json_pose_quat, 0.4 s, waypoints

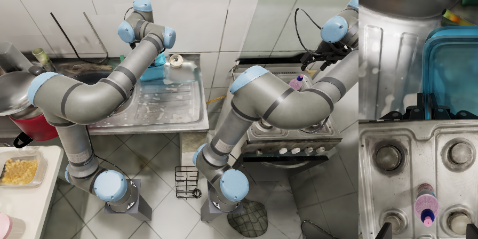R 496 -656 309, 0 0 -100, 0 100 0, 88. L 621 115 236, 0 0 -100, 98 22 0, 9. Camera -196 -25 981, 53 0 -85, 0 -100 0
{"right": {"position": [0.496, -0.656, 0.309], "rotation": [0.002, 0.000, -1.000, -0.002], "gripper": 0.088}, "left": {"position": [0.621, 0.115, 0.236], "rotation": [0.001, 0.624, 0.782, 0.002], "gripper": 0.009}}

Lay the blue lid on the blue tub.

{"left": {"position": [0.619, 0.122, 0.231], "rotation": [0.004, 0.626, 0.780, 0.000], "gripper": 0.035}}
